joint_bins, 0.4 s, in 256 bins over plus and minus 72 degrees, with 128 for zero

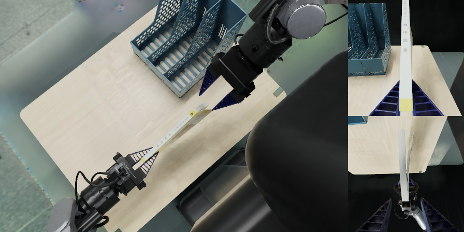R joints -59 -89 76 -132 -113 28 33, 234 -86 298, 0 66 -75, -100 0 0, 49. L joints -22 53 -59 -67 -18 -66 50, 234 108 168, 1 -99 -15, -100 -1 0, 17. Camera 170 86 978, 13 -11 -99, -65 -76 0

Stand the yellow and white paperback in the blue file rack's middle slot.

128 128 128 128 128 128 128 123 128 128 128 128 128 128 128 0
